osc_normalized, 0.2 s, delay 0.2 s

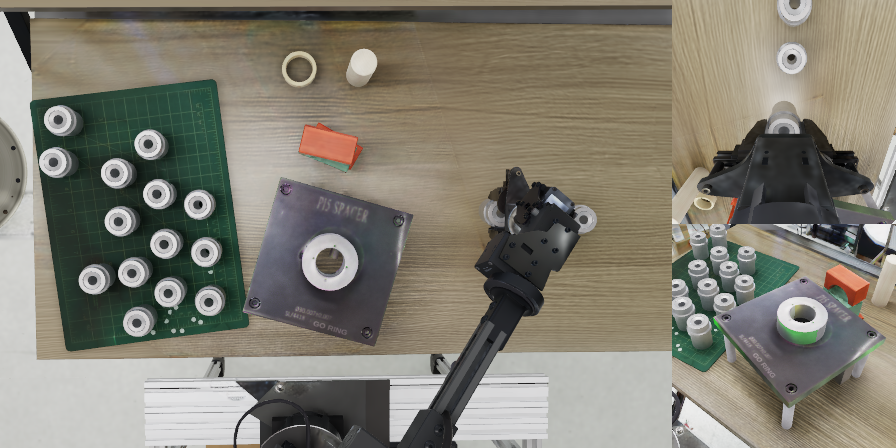R 283 -215 98, 3 -2 -100, -100 2 -3, 29. Camera 311 2 866, -5 -5 -100, -1 -100 5

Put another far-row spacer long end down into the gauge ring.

[-0.052, 0.166, 0.082, 0.004, -0.004, 0.003, 1.00]
